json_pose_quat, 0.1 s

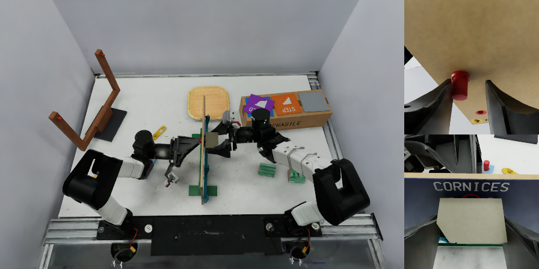R 265 -18 185, 5 99 -15, 100 -5 0, 64. L 264 38 177, -5 -100 -3, 26 2 -96, 38. Camera -161 5 959, 51 1 -86, -1 -100 -2
{"right": {"position": [0.265, -0.018, 0.185], "rotation": [0.450, -0.550, -0.523, -0.470], "gripper": 0.064}, "left": {"position": [0.264, 0.038, 0.177], "rotation": [0.074, 0.113, 0.710, -0.692], "gripper": 0.038}}

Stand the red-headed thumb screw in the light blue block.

{"right": {"position": [0.263, -0.016, 0.186], "rotation": [0.450, -0.550, -0.524, -0.469], "gripper": 0.023}, "left": {"position": [0.269, 0.036, 0.188], "rotation": [0.085, 0.116, 0.702, -0.697]}}
